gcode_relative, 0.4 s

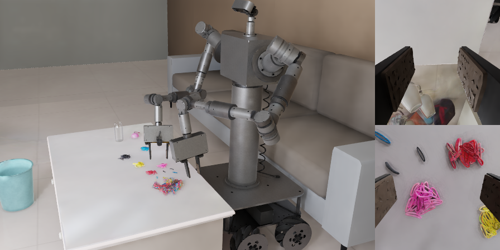R 421 -57 69, 9 26 -96, 99 -16 5, 78. L 378 339 159, -13 11 -99, -99 -7 12, 40. Camera 895 1678 897, -32 -88 -34, -94 34 0

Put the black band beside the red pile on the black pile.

T1 G91 G1 X-13.4 Y34.8 Z1.6 A-11.7 B3.4 C20.9 S77.9
T2 G91 G1 X0.0 Y0.0 Z0.0 A0.0 B0.0 C0.0 S39.6
